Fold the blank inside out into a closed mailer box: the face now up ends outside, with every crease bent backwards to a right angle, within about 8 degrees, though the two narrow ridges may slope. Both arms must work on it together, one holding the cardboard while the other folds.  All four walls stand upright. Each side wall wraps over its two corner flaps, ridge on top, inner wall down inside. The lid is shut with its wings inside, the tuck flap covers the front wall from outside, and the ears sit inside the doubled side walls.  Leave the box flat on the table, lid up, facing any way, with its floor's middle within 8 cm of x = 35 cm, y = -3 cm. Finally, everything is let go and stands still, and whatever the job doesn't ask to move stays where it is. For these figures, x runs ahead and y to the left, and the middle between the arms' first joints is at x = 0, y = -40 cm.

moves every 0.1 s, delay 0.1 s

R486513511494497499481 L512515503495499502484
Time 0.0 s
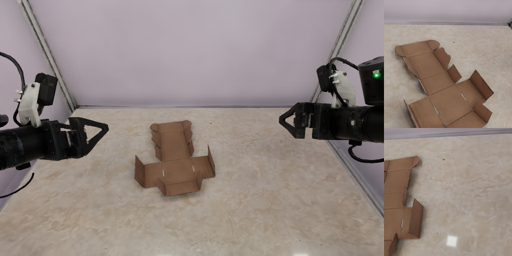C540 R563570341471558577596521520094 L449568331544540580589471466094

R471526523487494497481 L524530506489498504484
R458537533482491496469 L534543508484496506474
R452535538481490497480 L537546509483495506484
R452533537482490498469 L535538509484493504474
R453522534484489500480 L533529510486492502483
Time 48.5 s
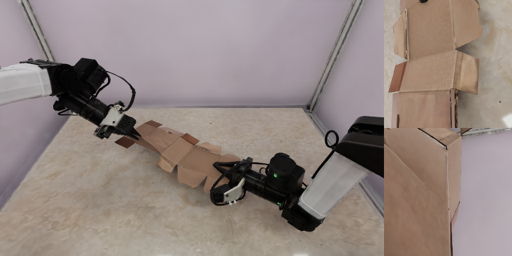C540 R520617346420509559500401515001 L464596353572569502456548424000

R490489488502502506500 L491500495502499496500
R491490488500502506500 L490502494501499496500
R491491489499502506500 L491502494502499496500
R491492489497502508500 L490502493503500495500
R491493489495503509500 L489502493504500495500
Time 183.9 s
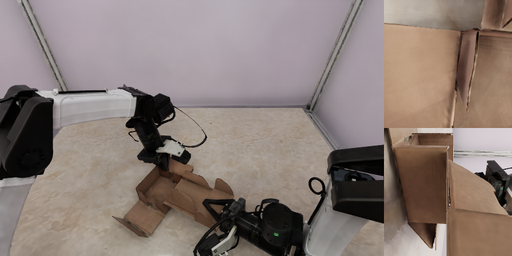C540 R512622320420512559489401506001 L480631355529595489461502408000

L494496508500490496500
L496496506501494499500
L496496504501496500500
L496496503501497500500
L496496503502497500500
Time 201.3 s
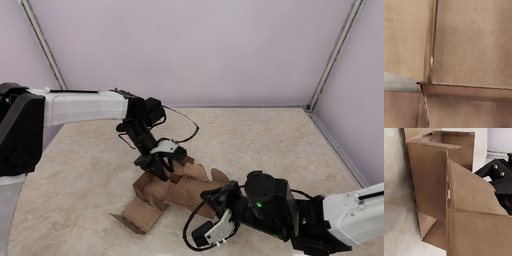C540 R510615321427538556466408519001 L484628344551581471457494410030

L513503511509493497489
L513489513510496497483
L510488509508498498489
L508488508507507499484
L508488508506515499491
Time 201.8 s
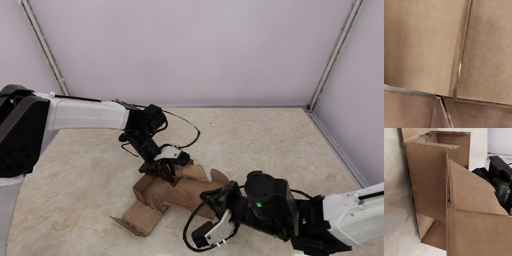C540 R510615320426539555466408520001 L486633346554581477463498407006

L509489509505523499500
R501503500 L508494501500528499500
R500505496499498498500 L506497496498531499500
R499505495499497498500 L503497493497533499500
R498504495499497498500 L501496490497525499499
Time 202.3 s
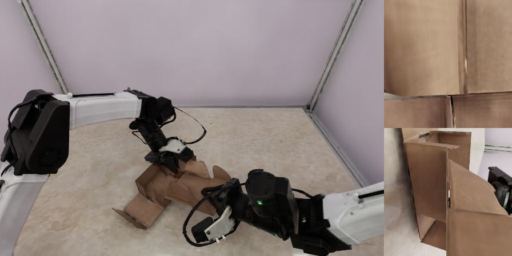C540 R511614323428537559468407519001 L489631352547583469441503419001

R498503495499497499500 L499496488497516499499
R498502495 L497495487498509500499
R499501497 L499493490498505499499
L501493491498502499514
L502493492498499499510
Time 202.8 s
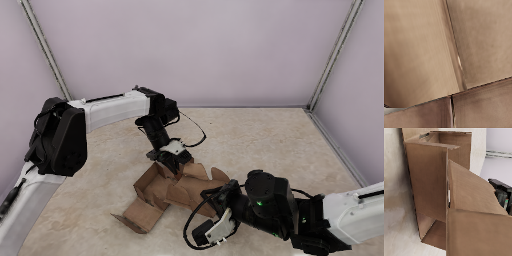C540 R510614321427538556466408518001 L489632351541582461429502429002

L502494493499496499519
R501499502 L501495494499494499509
R501499502 L499476500501490498517
R501499502 L500456508502486496511
R501499502 L498448521504484495518
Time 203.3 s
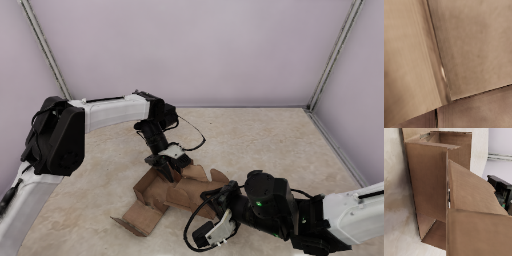C540 R510615321426539555465408519001 L488632348542581458432498427027

R501499502 L494450531505483495512
R501499502 L490465547506484497520
R501499502 L486476558507485498514
R501499502 L489487544504489500509
R501498502 L490505523499493503500
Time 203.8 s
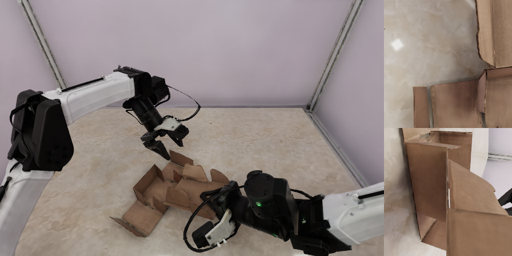C540 R510615321426539555465408519001 L488615362554580475444512418055

R501498502 L491516503494496505500
R500498501 L495513499496497505500
L497508501498497503500
L497507502499497503500
L497507502499498503500
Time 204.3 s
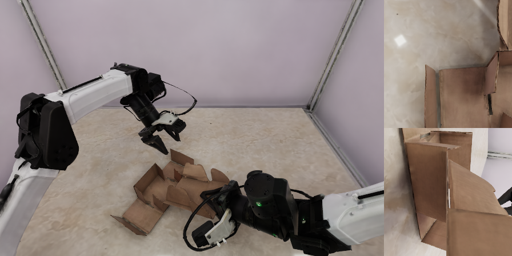C540 R510615321427539556466408519001 L486616364554580475447509416055

L498507503
L498506503
L498505503
L499501503
L499498502
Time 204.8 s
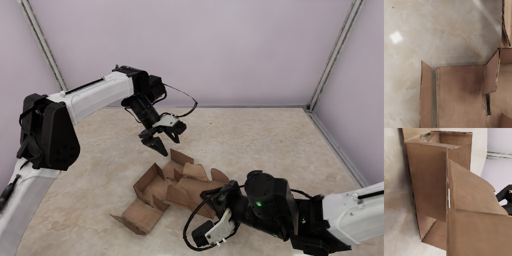C540 R510615321427538556466408519001 L485618364553581474448507415055

L500498502
L500498501
L500498501
L500498501
L500498501
L500498501
L500498501
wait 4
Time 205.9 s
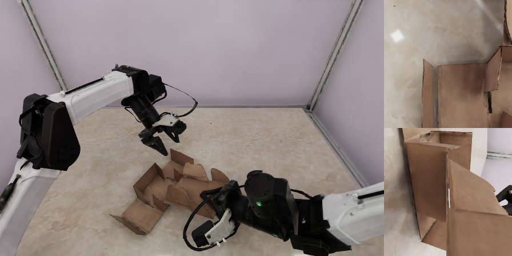C540 R510615321427538556466408519001 L485618365552581475448507415055

L497499494499483503489
L493500488497466506489
L489496484497451509482
L497478496506444508489
L504473504509441507482
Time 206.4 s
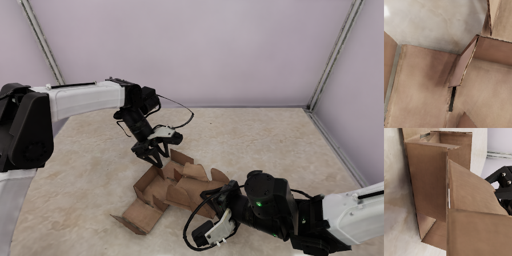C540 R510615321427538556466408519001 L479623356548585480473492404038

L503481502507438507488
L498491500503436508482
L493495498501434509489
L490495498502434510486
L488494497502433510492
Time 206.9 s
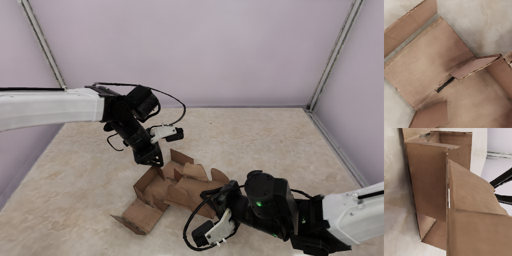C540 R510615321427538556466408519001 L477619350535593511540496409011

L488504497503447507491
L487515497503460504500
L486528498504475502500
L490533501505485500500
L504520512507492498500
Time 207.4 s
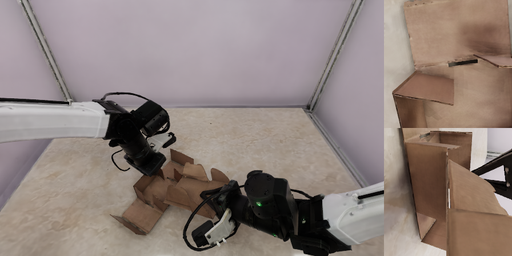C540 R510615321427538556466408519001 L473627346515597521580501439000

L514507522507495497500
L519500527507497497500
L518498527506498498500
L513498522505498498500
L509498518505498499500
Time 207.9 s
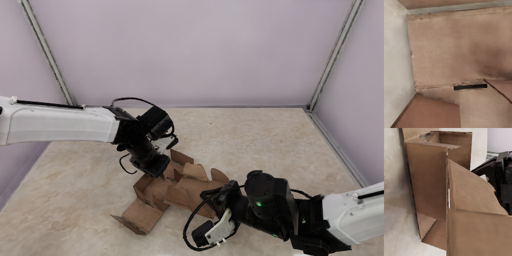C540 R510615321427538556466408519001 L477630350516596524582501443000

L505499514504498500500
L503500510504499500500
L501500508503498500500
L500499507503499500500
L495498499503499500500
